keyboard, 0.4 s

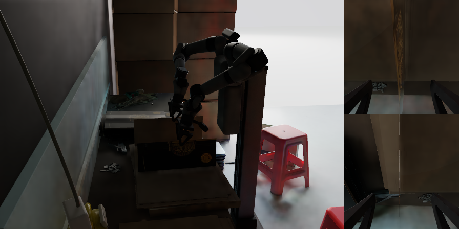R 4 663 1775, -26 96 -4, 17 0 -99, 70. L 39 680 1506, -27 96 -4, 15 0 -99, 71. Camera 872, 0 34 94, 100 0 0

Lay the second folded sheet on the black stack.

R> d6 f8 w1 L> d5 f6 w1
